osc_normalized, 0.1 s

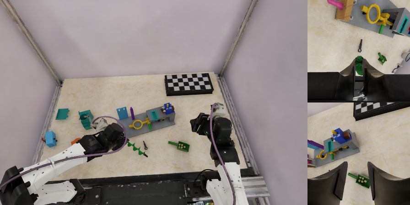R 266 -275 217, 91 16 -39, 1 -94 -35, 46. L 222 79 144, 58 -21 -79, 47 -71 53, 16. Camera -131 -43 983, 56 -3 -83, -6 -100 0

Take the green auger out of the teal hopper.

[0.002, -0.001, 0.012, 0.005, -0.009, -0.002, -0.04, -0.020, -0.028, -0.038, -0.037, 0.019, 0.005, 1.00]
